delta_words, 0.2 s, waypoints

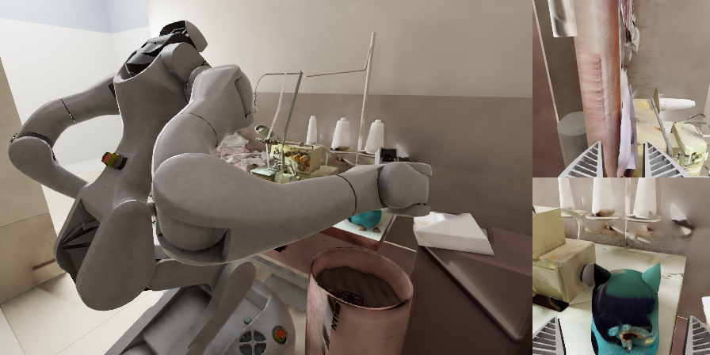R 300 298 690, 21 41 89, 97 0 -23, 119. L -221 443 1016, 82 1 57, 1 -100 -1, 38. Camera 443, 0 34 94, 100 0 0

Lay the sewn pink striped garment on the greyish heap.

R right 0 open 1 L right 2 up 1 away 3 tipaway 0 close 4
